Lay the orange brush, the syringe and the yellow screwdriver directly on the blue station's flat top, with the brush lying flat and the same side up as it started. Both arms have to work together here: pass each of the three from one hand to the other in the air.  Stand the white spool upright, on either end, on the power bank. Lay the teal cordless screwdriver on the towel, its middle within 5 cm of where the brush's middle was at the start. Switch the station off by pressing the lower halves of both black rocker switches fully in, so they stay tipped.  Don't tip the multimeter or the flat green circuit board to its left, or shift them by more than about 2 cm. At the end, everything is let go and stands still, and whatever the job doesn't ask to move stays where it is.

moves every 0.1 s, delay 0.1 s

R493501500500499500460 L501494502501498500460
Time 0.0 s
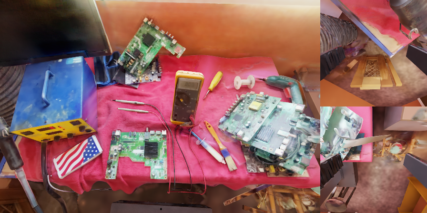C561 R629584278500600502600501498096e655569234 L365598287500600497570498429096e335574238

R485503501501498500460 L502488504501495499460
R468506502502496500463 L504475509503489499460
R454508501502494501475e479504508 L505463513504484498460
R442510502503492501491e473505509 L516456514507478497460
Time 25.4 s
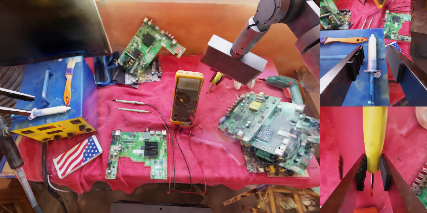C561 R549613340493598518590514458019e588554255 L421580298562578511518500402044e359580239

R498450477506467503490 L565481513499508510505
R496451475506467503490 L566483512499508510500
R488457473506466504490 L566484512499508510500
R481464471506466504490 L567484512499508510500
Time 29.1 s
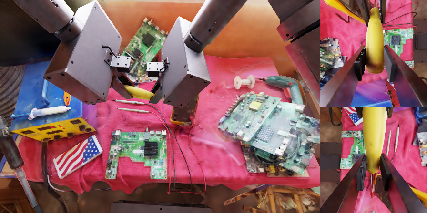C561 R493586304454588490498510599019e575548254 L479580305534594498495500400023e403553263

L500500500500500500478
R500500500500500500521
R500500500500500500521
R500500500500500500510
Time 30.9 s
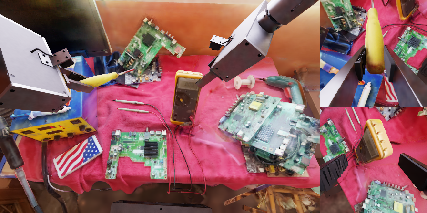C561 R535586324466593513560511579079e593558254 L447576309530588537564510424022e387573249

R554521528499528495500 L449504502507467496490
R553524528499527495500 L449507501507467496490
R552526527499527495500 L449510500506467495490
R551528526499527495500 L449512500506467495490
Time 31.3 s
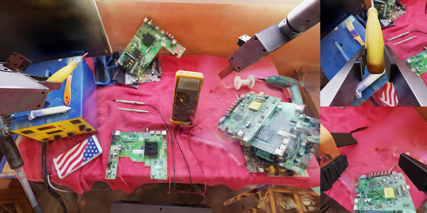C561 R558596335481595523588506547080e601561253 L425578311512581557594510467022e381581237

R551528526499526495500 L449514500507467496490e497516466
R544524522499523496500 L456513500506471497490e501513470
R537521519499520497500 L463512499504475497490
R525514513499513498500 L474508500503483498490
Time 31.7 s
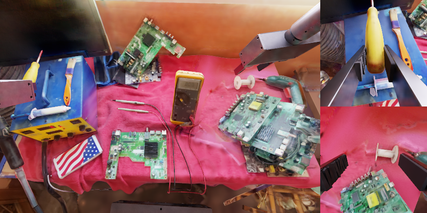C561 R578607344496597526599501513080e605562253 L405583313488575565599505513022e379586226

R516508508500508499500 L484505500502490499490
R507503504500504499500 L493502500501495499490
hold
hold
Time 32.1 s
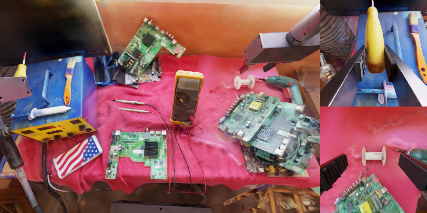C561 R582609346499597526600500506080e606561254 L401584313484574565598503521022e378587223

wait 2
R501507500 L501508499498502501490
R501515500500499500500 L501516499497503502490
R501528499 L500520499
R501538499 L500522499
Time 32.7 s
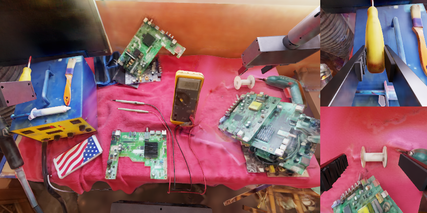C561 R582615347499597526600500506080e607562253 L402590313484576563598505519022e377588221

R500531499 L500517499
R500521499 L500511499
R500514499 L500506500500500500520e505502493
R500511499 L499502500500500500520e506501494
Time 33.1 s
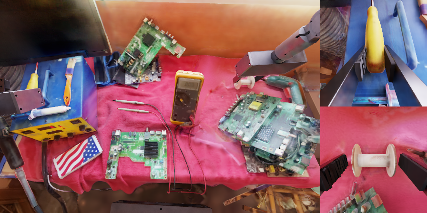C561 R582625346499597526600500506080e607565251 L402595313484576563598505519030e375589217

R500506500500499500460 L500501499500500500511
R500502500500499500460
R500501500500500500460
R500501499500500500460
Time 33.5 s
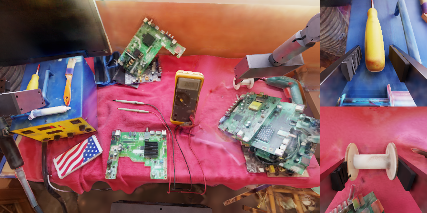C561 R582627346498597526600500507056e607565251 L401595312484576563598505519042e376590216

R500500499500500500460
R500500500500500500460
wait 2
R500493500 L500493499
R500487500 L501487499
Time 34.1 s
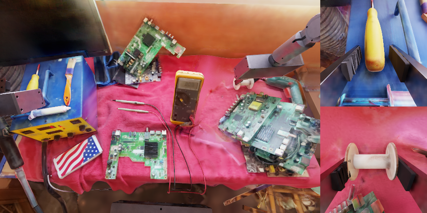C561 R582626346498597526600500507056e607565251 L401594312484576563598505519042e377589218

R496473496500500502490 L503473497
R492462492 L504462495
R478463478500501508490 L520467497501512498538
R466466465499501514490 L536477499502524496538
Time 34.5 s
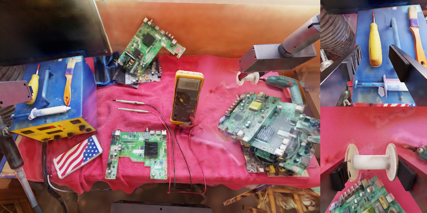C561 R577612341492596526600506507056e606566249 L406582310490576564599504511065e381587222

R463469459498501514490 L544488499503530495515e497503494
R462470459499501514490 L548494500504532494500e509505483
R459471460499501514490 L548497499503532494500
R458472460498502514490 L549497499503532494500
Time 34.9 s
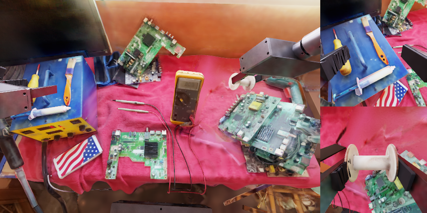C561 R560599324472593524596527505055e600571241 L426578309527572564593497463080e383588221

R453475463498502515490 L549497499503532494500e490499510
R449478466498501516490 L546497500503532495500e483497519
R445481471498501516490 L546496500503532495500
R442485475498501515490 L547495500503532494500
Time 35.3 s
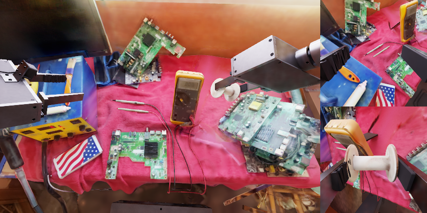C561 R537589311452584524587549502055e589574232 L449577307562566543563492423080e383586225

R439490481498501515490 L546495500503532494500
R437494486498501515490 L546496501503532495500
R436497489498501514490e477500480 L540496501503527496500
R435499492498501514490e480499482 L533495501503522496500
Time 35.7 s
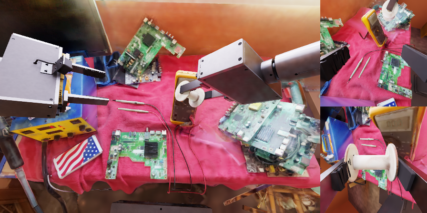C561 R510585306435572524574567499056e577574223 L468575306580559512520492402080e383581238

R444500493498501512490 L523497501502515497500
R451500493498501510490 L514498501501510498500
R467500496499500507490 L506499500500505499500
R480500497500500504490e500501499
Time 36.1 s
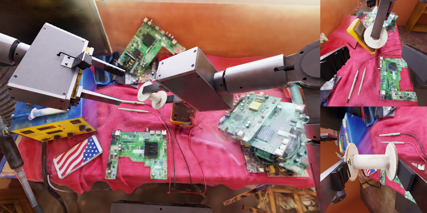C561 R490585305425562524563578497056e571574218 L475574305583556499504493400080e385577245

R491500499e504502501
hold
hold
hold
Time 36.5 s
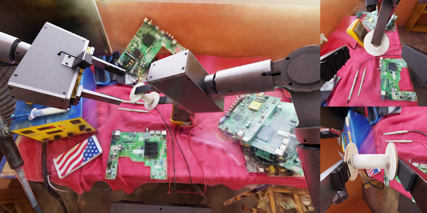C561 R488585305424560524562579497056e571574218 L475574305583556499504493400080e386576245

L504502500
L508505500
L515509499
L521512498
L519511498
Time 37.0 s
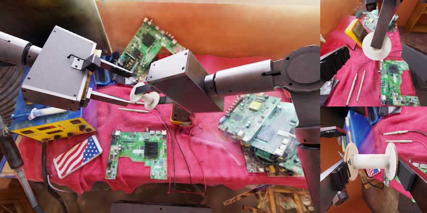C561 R488585305424560524562579497056e571574218 L481578305583556499504493400080e388577244

L515510499
L512508500
L509506499
L505503499501500500460
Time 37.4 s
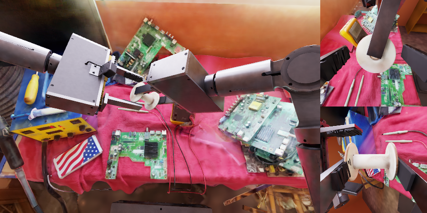C561 R488585305424560524562579497056e571574218 L486581305583556499504493400080e391577243

L502502500501500500460
L500501500501500500460
L500500500500500500460
L500500500500501500460
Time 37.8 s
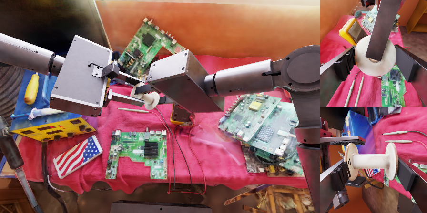C561 R488585305424560524562579498056e571574218 L487581305583556500504494400052e391577242

L500500500500500500460
hold
hold
hold
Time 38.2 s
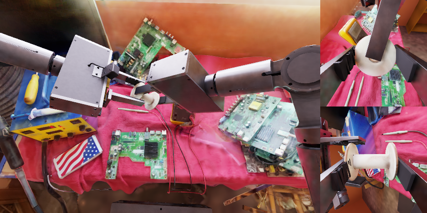C561 R488585305424560524562579498056e571574218 L487581305583556500504494400052e391577242

hold
R500500500500500500521
R500500500500500500521
R500500500500499500513
hold
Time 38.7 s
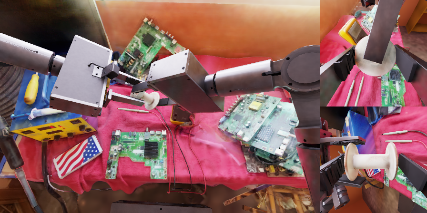C561 R488585305424560524562579497076e571574218 L487581305583556500504494400052e391577242

hold
hold
R506496498
R511492497
R525483495
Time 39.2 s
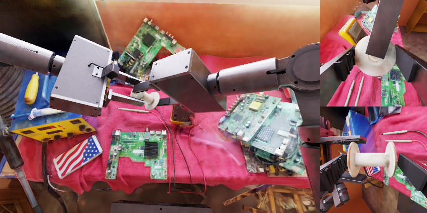C561 R490583304424560524562579498076e573574220 L487581305583556500504494400052e391577242

R538476493
R550492507503493495495e532505525 L495502497499497501490
R558509520507485490495e544499543 L490503495498494503490
R562515528509484488500 L479506488495486506490
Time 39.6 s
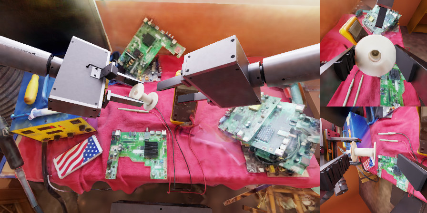C561 R510580305426565518567574509073e583575227 L485582304582558503509492401052e390579238

R561517529508484488500 L469508483493479508490
R561518528508483488500 L461510477491474510490
R561517528508484489500 L455511474490470511490
R561518528507484489500 L456512473490470511490
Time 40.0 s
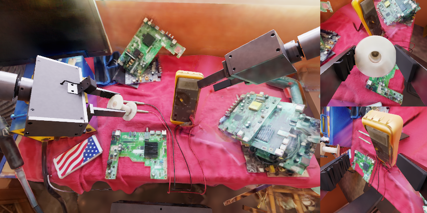C561 R536588315436576508573558535073e602571242 L467586296566571525549485414052e390585226

R561518528508484488500 L458512473489470511490
R560517528508484488500 L461512476489469512490
R560517527507483488500 L465512478489469512490
R561517527507483489500 L461518476490471511490
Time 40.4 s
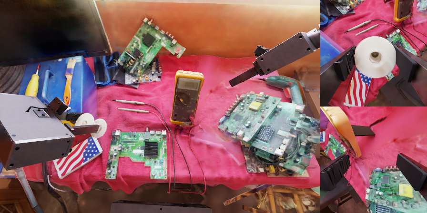C561 R562596326450586502570539560073e616563252 L448592287535586536585486450052e394587214

R561517528508484489500 L456524473491473510490
R561517528508484488500 L462526476491475509490
R561517527508484488500 L471526482491477509490
R560516526508484489500 L482518488494485506490
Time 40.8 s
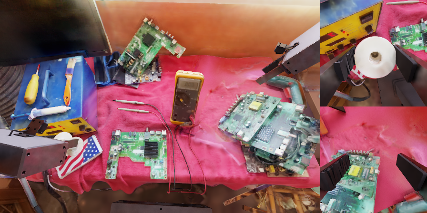C561 R589604336466594502557519580073e628555259 L431602278507594533599497488052e397588206

R560516526507483489500 L490510493497491504490
R554515524506485489500 L495505497499496502490
R547513521506488491500 L499502499
R532508514504492494500
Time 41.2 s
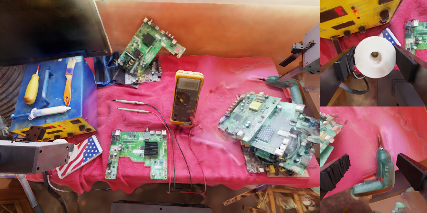C561 R613611346480598505539503592072e634549263 L429605276502595531600500496052e397588204

R519505508502495496500 Le495500505
R508502504501497499500 Le495500505
R502500500
Re496502499
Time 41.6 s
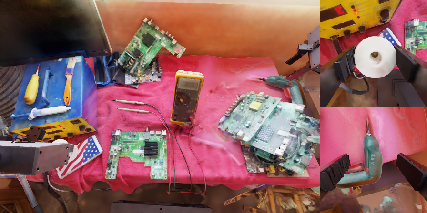C561 R617612348483598506534500594072e636547264 L429605276502595531600500495052e396589205

Re495501500
hold
hold
hold
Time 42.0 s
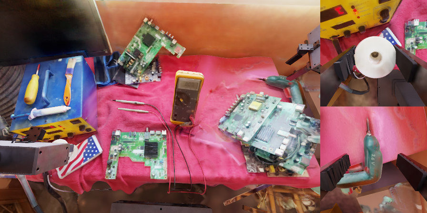C561 R617612348483598506534500594072e635548264 L429605276502595531600500495052e396589205

hold
hold
hold
R500507500 L500507500
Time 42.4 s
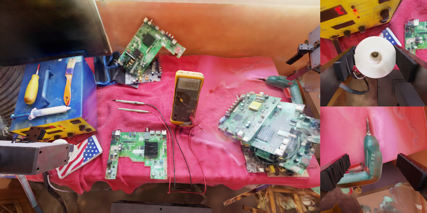C561 R617612348483598506534500594072e635548263 L429605276502595531600500495052e395589204

R501515499500498499500 L500514500
R501528499500497499500 L500519499
R500538499500497500500 L500520499
R500530498 L499516499
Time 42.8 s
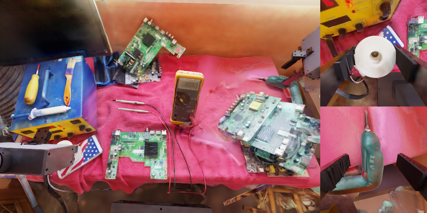C561 R618623348484598506531500595072e634549263 L429612276502595531600500495052e393590201

R500520498 L499511499
R499514499 L499506499499499500524
R499511500 L499502499499499500524
R500506500500500500460 L500500500500500500515
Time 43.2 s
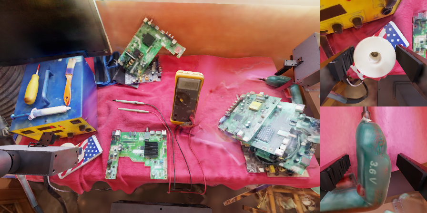C561 R618630347483598505531500595072e633550263 L429615276501595531600500496075e392590200

R500501500500500500460
R500500500500500500460
R500500500500500500460
R500500500500500500460
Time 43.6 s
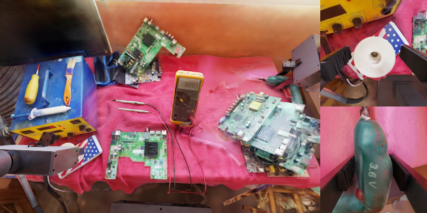C561 R618631347483598505531500595047e633550263 L429615276502595531600500496075e392590200

R500500500500500500460
R500494500 L500494500
R500487500 L500487499
R500473500 L501472499
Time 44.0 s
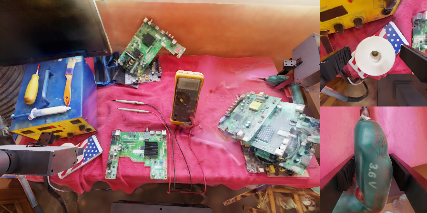C561 R618628347483598505531500595047e633549263 L428612276501595531600500496075e394589202

R499462500 L501460498
R493458500500508500490 L501455499
R488457500500516500490 L501455500
R479455498501526500490 L502467502
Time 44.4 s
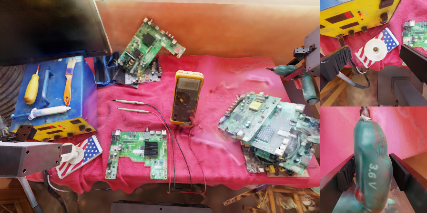C561 R615611347484599507542501591047e633550263 L428594274501595530600500496075e401586210

R471452496501533500490 L502480502
R465456488500534500490e471508497 L501491501
R461459482500534500490e464508496 L501497501
R460471476501533501490
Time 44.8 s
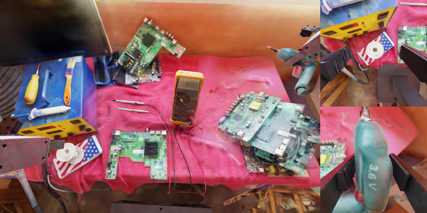C561 R601591342490599513582500557047e624552261 L429589275502595531600500496075e405584215

R463480472501533500490 Le496501503
R466487469500533500490 Le496501503
R466490470500534500490
R465493466500534500490
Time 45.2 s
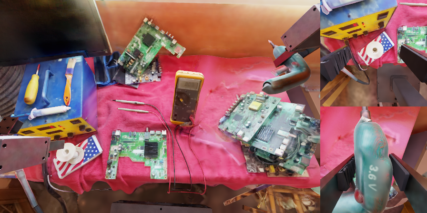C561 R586584330499599517600500507047e609557257 L429589275501595531600500496075e404584215

R464495463500533500490
R464498460500534500490
R463499458501534501490
R465501459501534501490
